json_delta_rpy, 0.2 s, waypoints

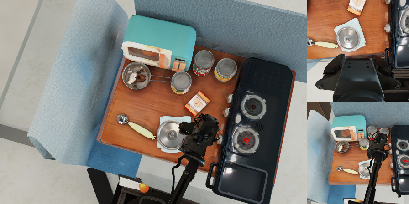R 262 -29 199, 0 7 -100, -12 -99 -7, 51. Camera 147 46 1039, 20 6 -98, 28 -96 -1

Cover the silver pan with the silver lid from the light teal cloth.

{"arm": {"position": {"x": 0.2, "y": 7.0, "z": -8.7}, "rotation": {"roll": -0.6, "pitch": -0.1, "yaw": 1.2}}}
